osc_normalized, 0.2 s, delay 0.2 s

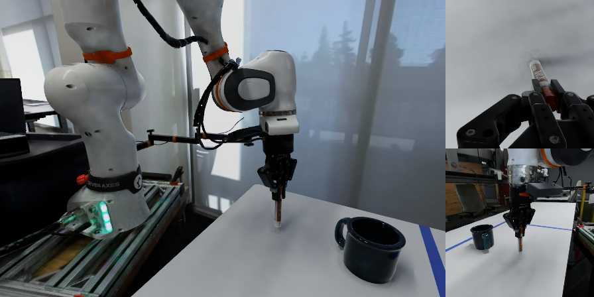R 408 67 105, 8 -7 -99, 64 77 0, 18. Camera 357 -493 399, -16 94 -30, 99 17 0

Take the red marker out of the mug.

[0.003, 0.000, 0.003, 0.000, 0.000, 0.000, 1.00]
